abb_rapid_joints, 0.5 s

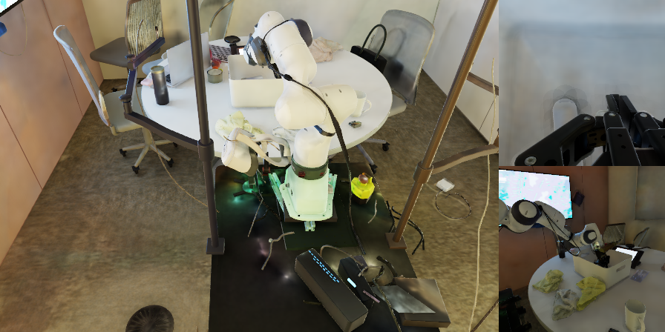R joints 22 63 -23 -65 1 133 -84, 794 35 51, 16 -31 -94, -98 -11 -13, 10. Camera -951 201 955, 76 0 -64, 0 -100 0
MoveAbsJ [21.7,63.5,-22.7,-65.2,1.1,132.9,-84.3], vmax, fine, tool0;
g_MoveTo 10.2;

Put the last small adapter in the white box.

MoveAbsJ [21.8,68.4,-23.7,-61.7,0.4,132.7,-81.5], vmax, fine, tool0;
g_MoveTo 0.0;
